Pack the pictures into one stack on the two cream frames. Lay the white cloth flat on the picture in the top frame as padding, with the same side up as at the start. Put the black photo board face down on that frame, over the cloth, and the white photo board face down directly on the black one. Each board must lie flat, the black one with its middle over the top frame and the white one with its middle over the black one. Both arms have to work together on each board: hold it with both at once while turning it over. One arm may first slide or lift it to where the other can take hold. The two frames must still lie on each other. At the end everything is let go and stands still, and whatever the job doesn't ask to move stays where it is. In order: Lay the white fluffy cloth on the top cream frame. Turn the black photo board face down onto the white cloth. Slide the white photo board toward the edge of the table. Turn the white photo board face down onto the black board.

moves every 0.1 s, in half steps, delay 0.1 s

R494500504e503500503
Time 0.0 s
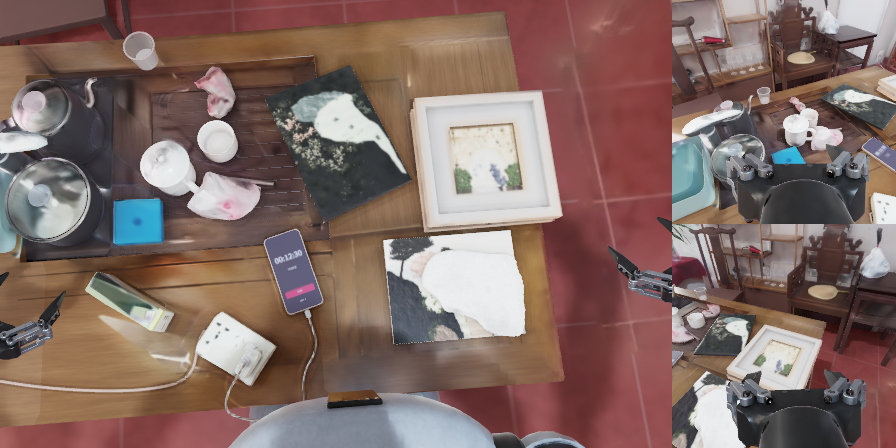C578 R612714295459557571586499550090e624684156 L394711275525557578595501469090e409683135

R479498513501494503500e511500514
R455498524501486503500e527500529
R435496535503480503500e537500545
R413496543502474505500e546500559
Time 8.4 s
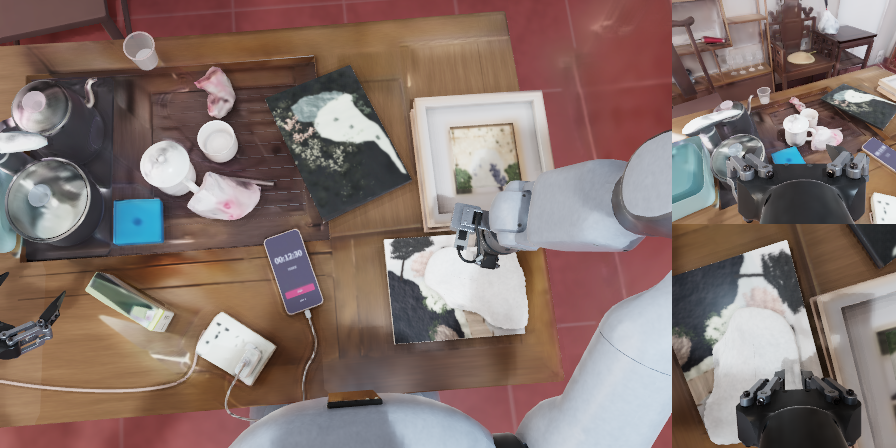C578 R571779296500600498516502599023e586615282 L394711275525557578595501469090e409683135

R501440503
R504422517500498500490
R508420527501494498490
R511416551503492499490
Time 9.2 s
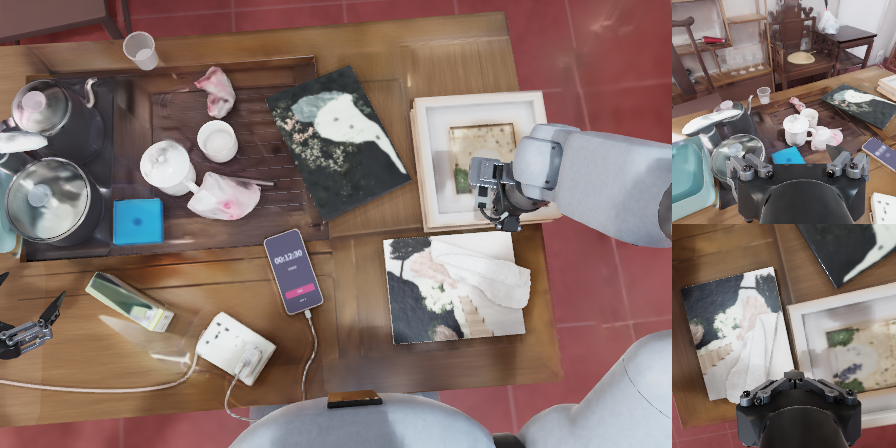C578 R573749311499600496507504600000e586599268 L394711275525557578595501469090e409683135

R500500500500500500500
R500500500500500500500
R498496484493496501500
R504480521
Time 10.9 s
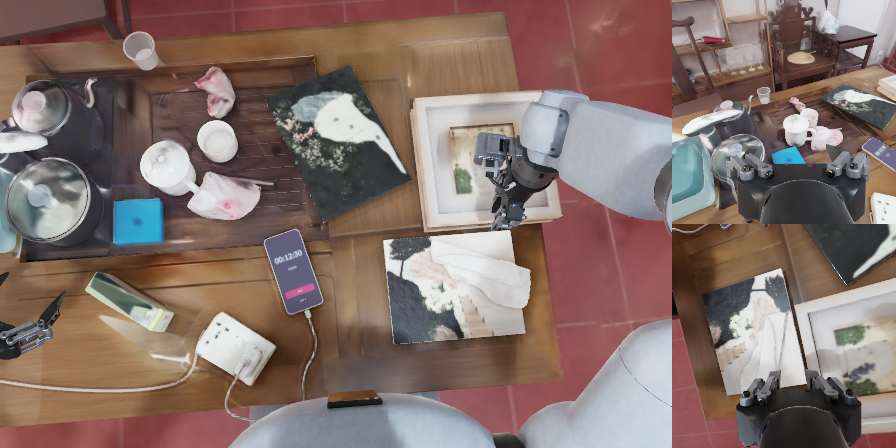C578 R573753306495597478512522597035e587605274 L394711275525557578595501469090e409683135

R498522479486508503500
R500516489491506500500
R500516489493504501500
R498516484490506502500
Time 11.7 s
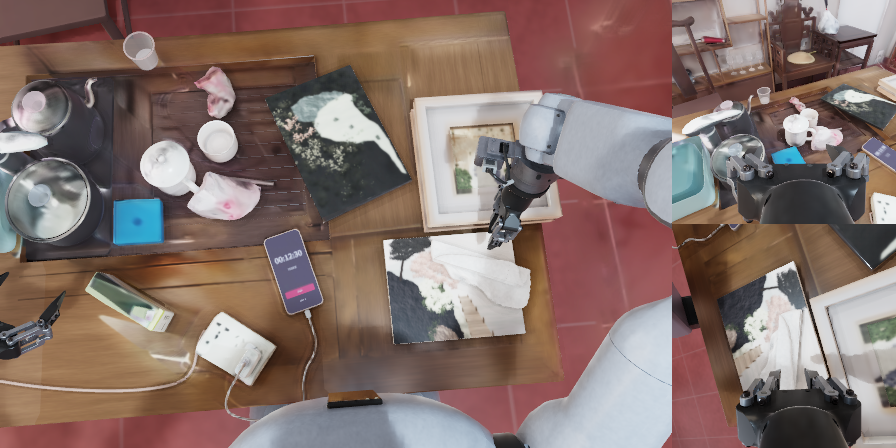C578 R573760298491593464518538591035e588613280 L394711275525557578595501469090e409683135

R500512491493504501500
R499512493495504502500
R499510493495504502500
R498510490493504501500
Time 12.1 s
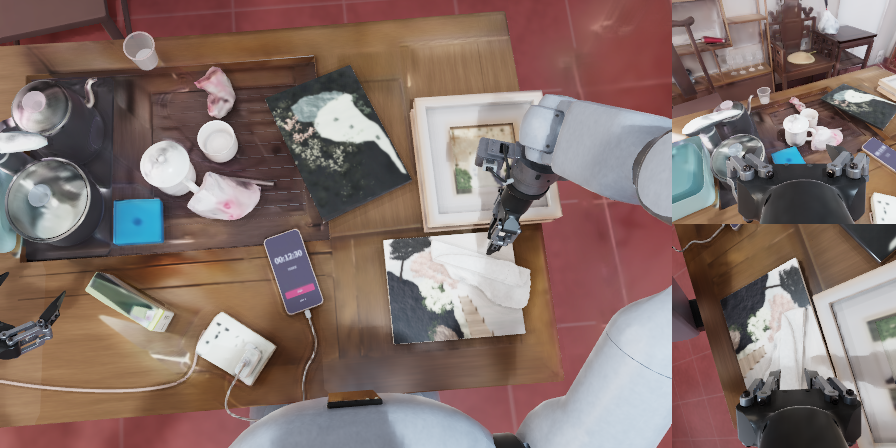C578 R573762296489591459520542589035e588616282 L394711275525557578595501469090e409683135

R499510493494504499500
R499508493
R498508495496502500500
R499508493
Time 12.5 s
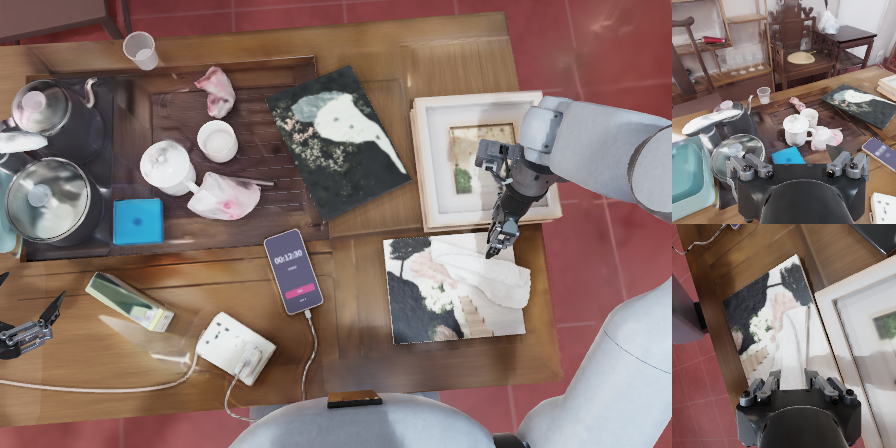C578 R573764294488589456521545587035e588618284 L394711275525557578595501469090e409683135

R500508496495502502500
R498506495
R500508496496504500500
R499508493
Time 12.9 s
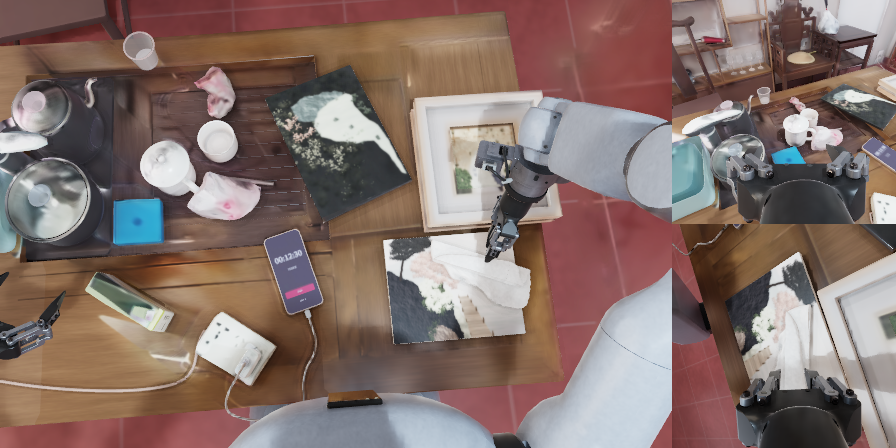C578 R573765293487588454522548585035e588620285 L394711275525557578595501469090e409683135

R501508494496502500500
R498506495495502502500
R498508495
R499506497497504501500
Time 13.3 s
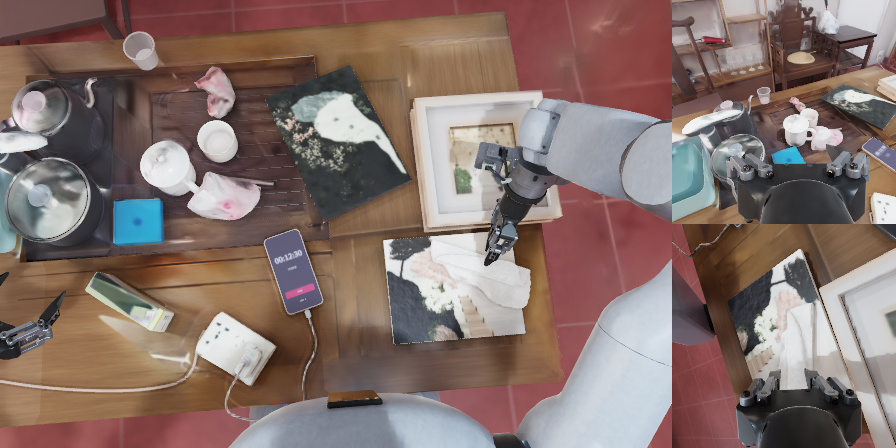C578 R573766292486586451523551583035e588622286 L394711275525557578595501469090e409683135

R499504497
hold
hold
hold
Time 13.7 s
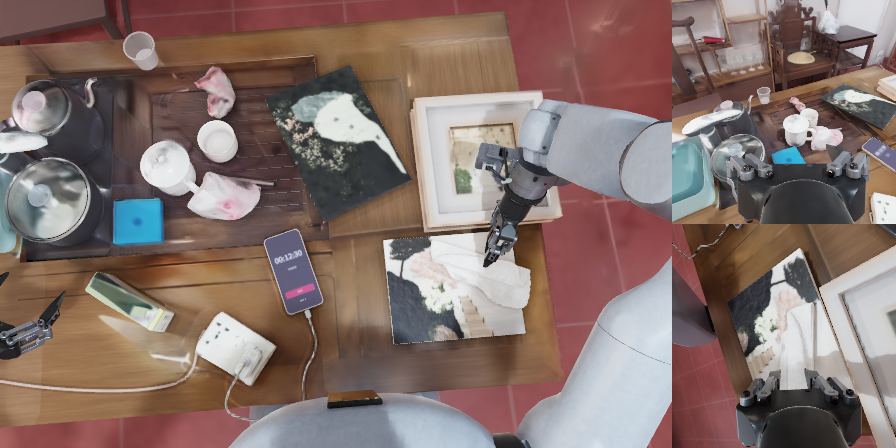C578 R572767291486586451524552582035e588623287 L394711275525557578595501469090e409683135

R500504500
R499508502
R497510501
R497510501
R498510499
R499510502
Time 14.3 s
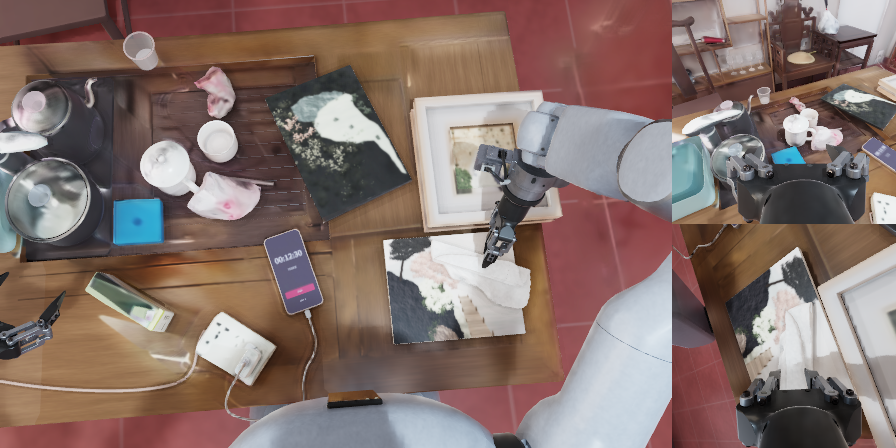C578 R572769291486586451524552582035e588625287 L394711275525557578595501469090e409683135

R499510502
R499508502
R497508501
R497508501
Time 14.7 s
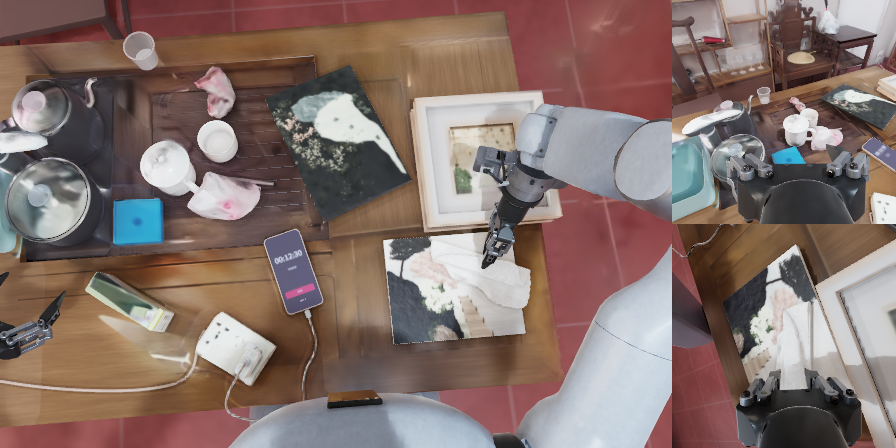C578 R572771291486586450524552582035e588626288 L394711275525557578595501469090e409683135

R499508502
R499508502
R499510502
R497508501
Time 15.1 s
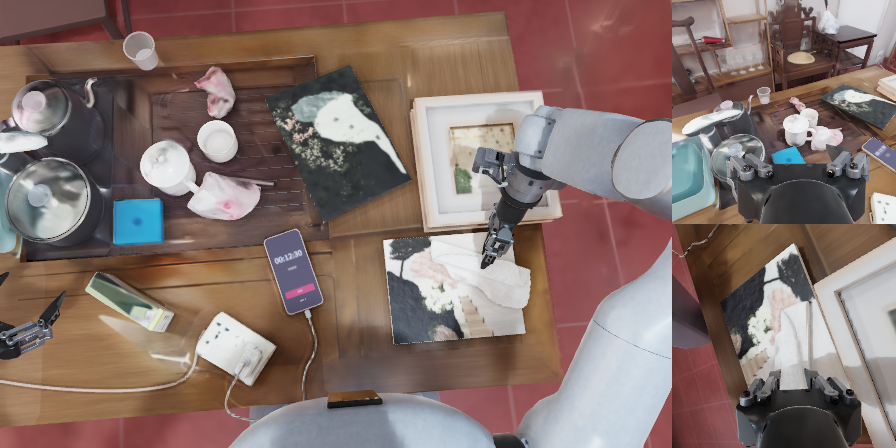C578 R572772291486586450524552582035e588627289 L394711275525557578595501469090e409683135

R497508501
R499508502
R499508502
R499506502
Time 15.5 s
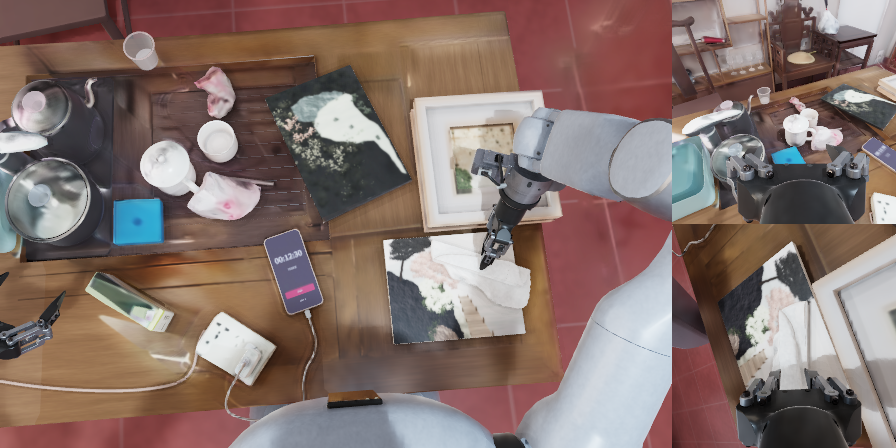C578 R572774291485586450524552582035e588629289 L394711275525557578595501469090e409683135

R497506501
R497504501
hold
hold
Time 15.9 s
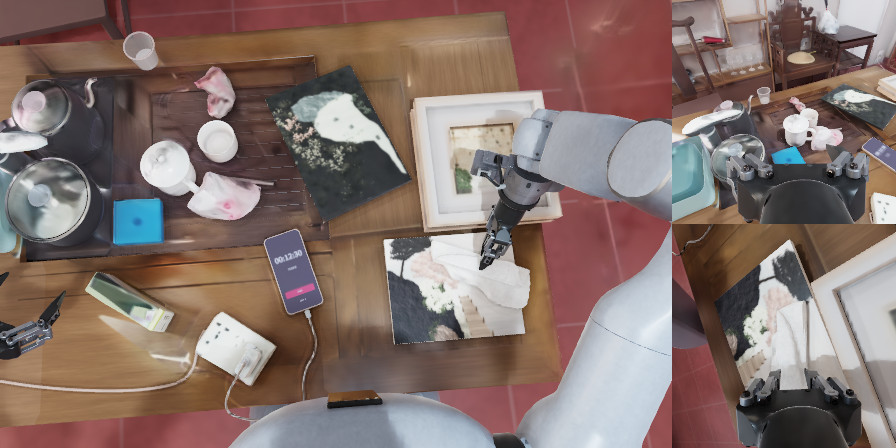C578 R572775291485586450524552582035e588629290 L394711275525557578595501469090e409683135

hold
R499500497
R498498495
R496496489
R497494488
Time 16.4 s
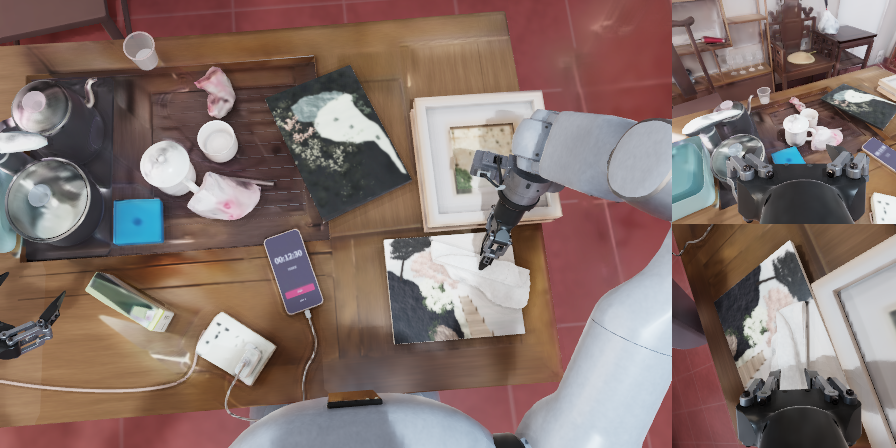C578 R572775291485586451524551583035e588629289 L394711275525557578595501469090e409683135

R497490486
R499488488
R500488489
R502486490
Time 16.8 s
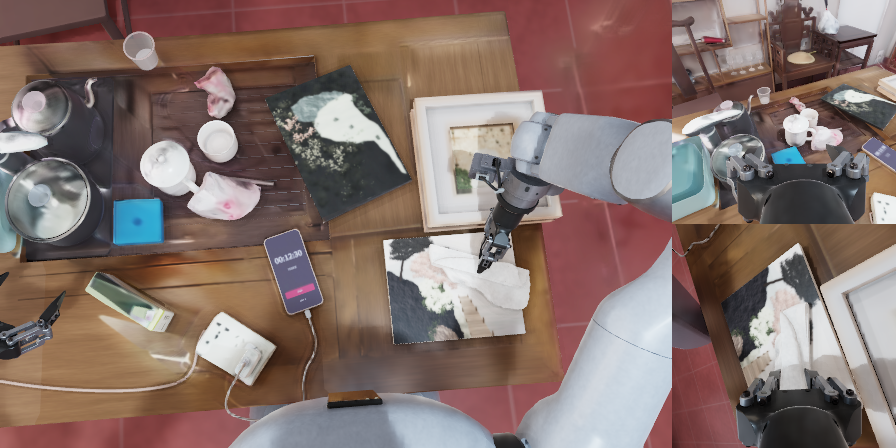C578 R571773289485586451523551583035e588626288 L394711275525557578595501469090e409683135

R500484489
R500484489
R500484489
R500482489
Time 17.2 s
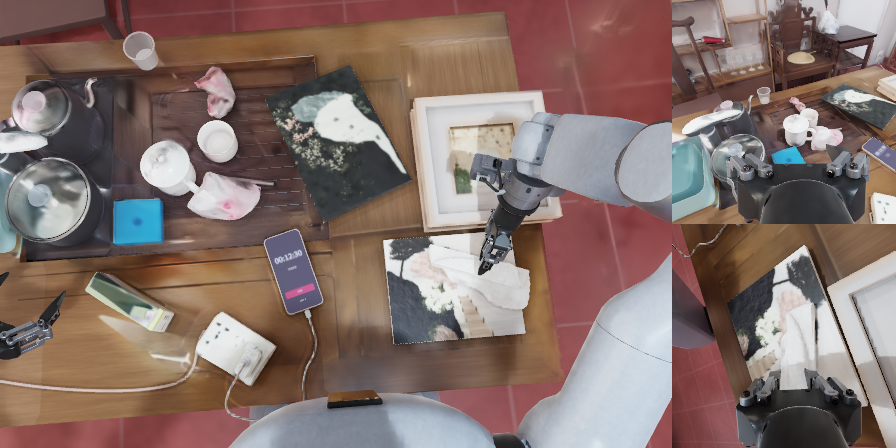C578 R571770288485586451523551583035e589624287 L394711275525557578595501469090e409683135

R501488492
R502496495
R502500495
R502500495
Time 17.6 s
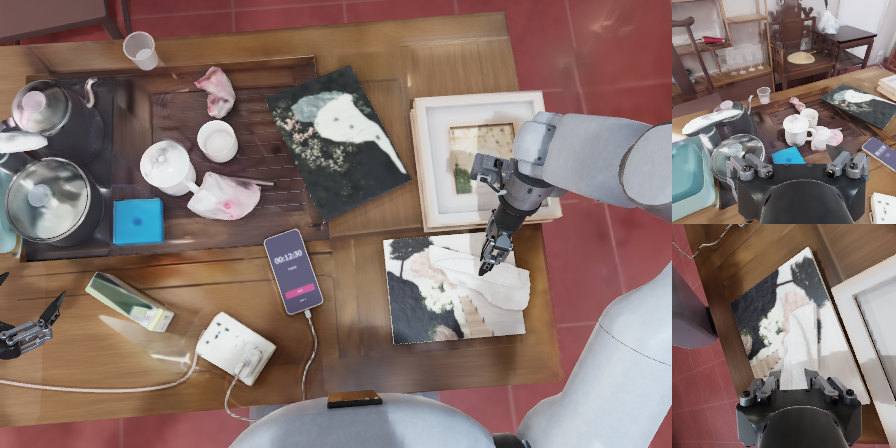C578 R570768288485586451523551583035e589622286 L394711275525557578595501469090e409683135

R502500495
R502500495
R502500496
hold
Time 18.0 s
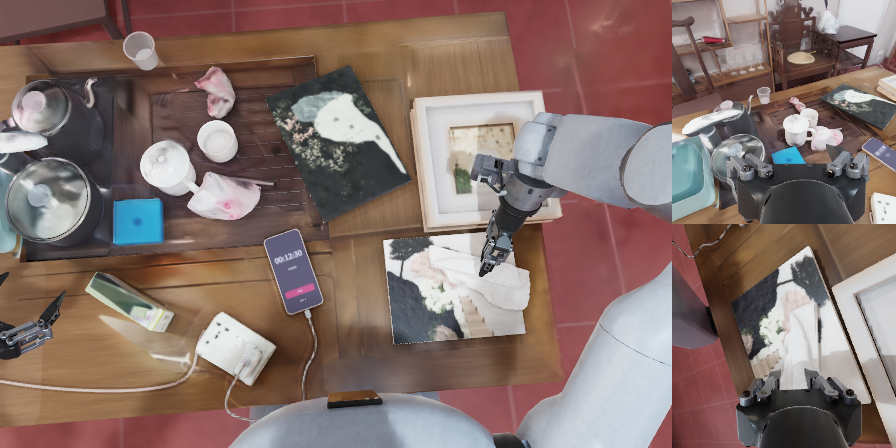C578 R571768287485586451524551583035e589622286 L394711275525557578595501469090e409683135

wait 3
R503502503504498500500
R504504506507498499500
R503504508510498498500
R502504510510498498500
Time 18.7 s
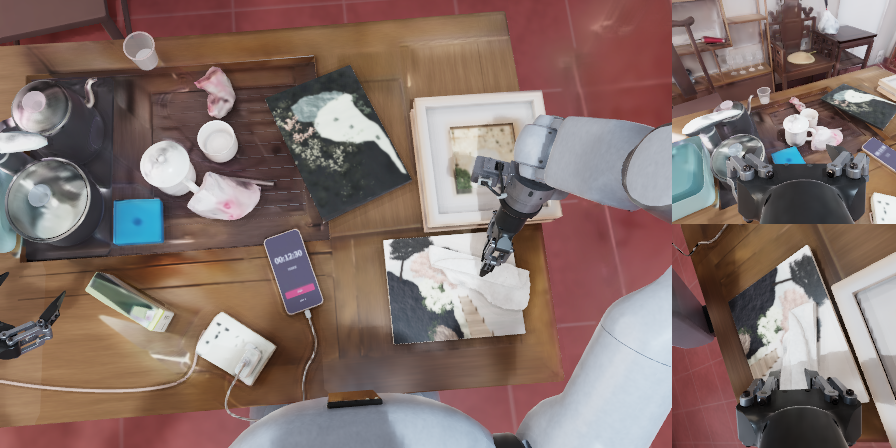C578 R571769288487588454524548585035e589621285 L394711275525557578595501469090e409683135

R503504508510498498500
R502506505510498498500
R501508503510498498500
R501508503511496496500
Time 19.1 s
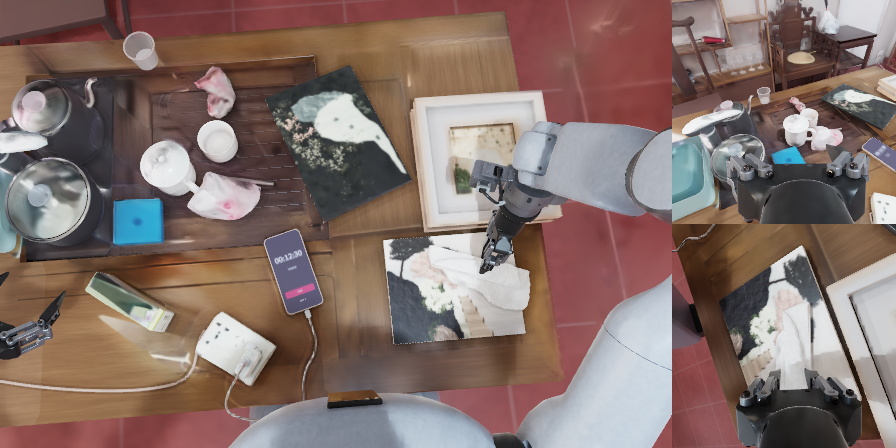C578 R571771289488591460524541588035e589620284 L394711275525557578595501469090e409683135

R502508501511496496500
R500506500508498497500
R500508500
R499508502
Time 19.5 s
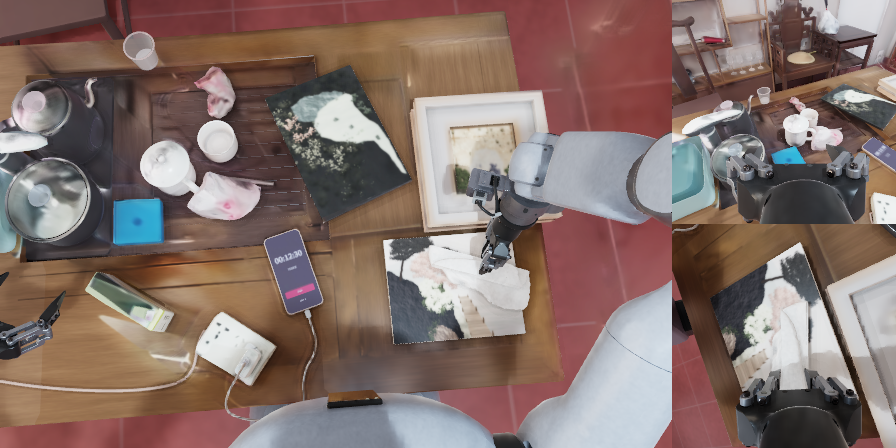C578 R572772289491593465523536590035e590619284 L394711275525557578595501469090e409683135

R499510502
R499508506
R499508506
R497510507
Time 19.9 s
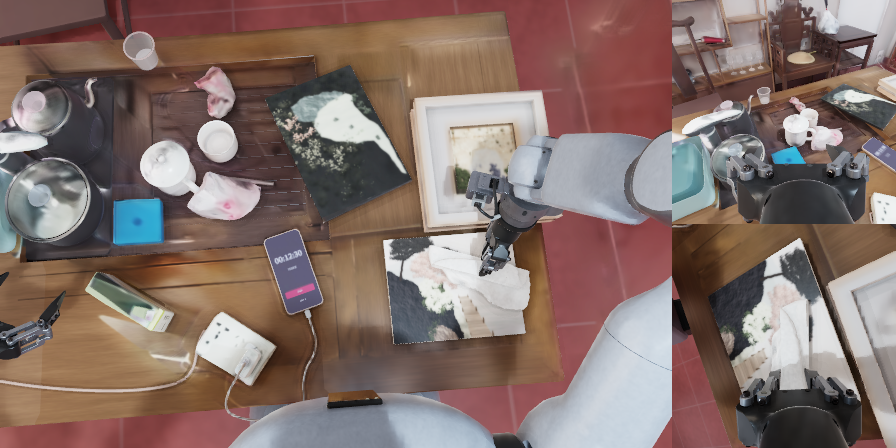C578 R572774288491593465524536590035e590620284 L394711275525557578595501469090e409683135

R498508505
R497506507
R497508507
R497508507
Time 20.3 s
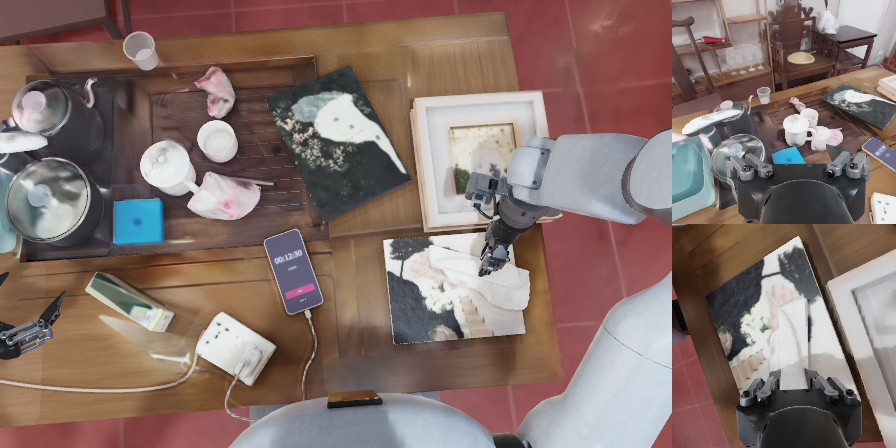C578 R572776289491593465524536590035e589621285 L394711275525557578595501469090e409683135

R498508505
R496506505
R500500500
R500500500
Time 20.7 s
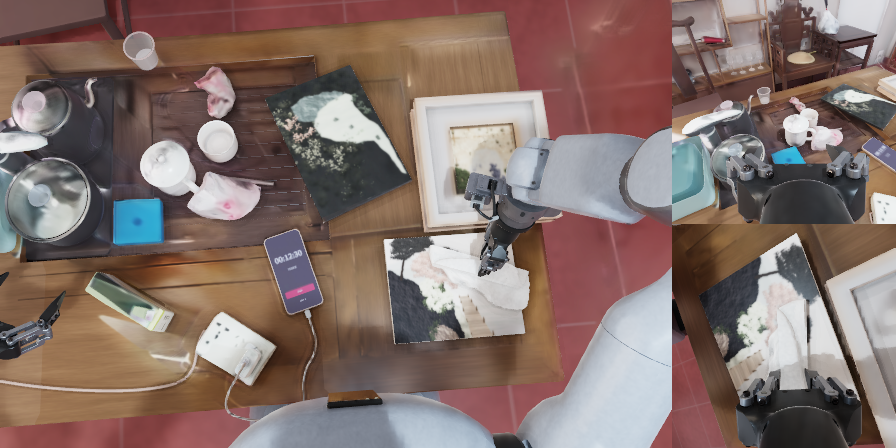C578 R572776289491593465524536590035e589622285 L394711275525557578595501469090e409683135

hold
hold
hold
R499500502500500500465
R499502502500500500465
